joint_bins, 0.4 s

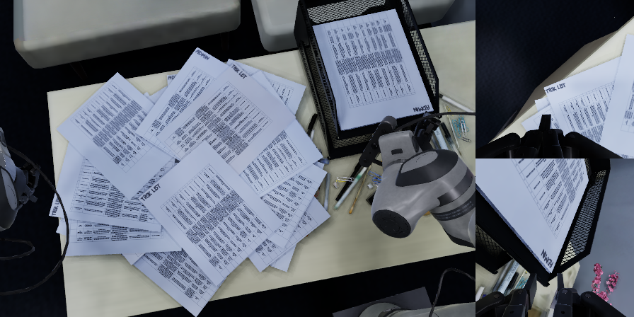R joints -2 -14 -17 -164 -135 144 61, 420 -503 175, 61 -60 -51, 37 -36 86, 28. L joints 13 -1 -5 -137 0 135 -37, 484 371 174, 0 0 -100, 70 -72 0, 0. Camera 145 4 1261, 27 -7 -96, -27 -96 0

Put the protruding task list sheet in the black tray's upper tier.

143 113 152 115 190 112 108 80 128 128 128 128 128 128 128 0
